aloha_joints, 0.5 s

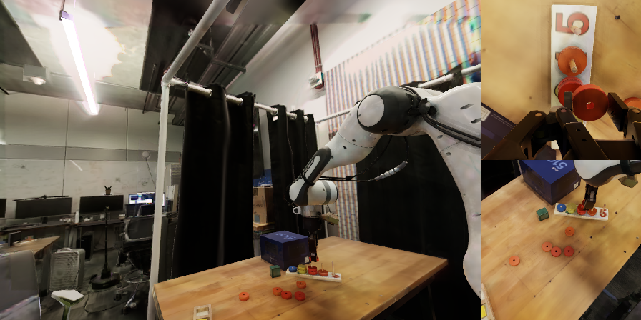R joints -10 14 -1 -117 3 131 -56, 583 -102 81, 2 3 -100, -68 73 1, 36. Camera -84 503 379, 90 -40 14, -40 -92 -5
[-0.173, 0.238, -0.013, -2.038, 0.047, 2.288, -0.973, 0.44]

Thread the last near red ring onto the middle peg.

[-0.157, 0.306, -0.019, -1.978, 0.013, 2.282, -0.926, 0.00]
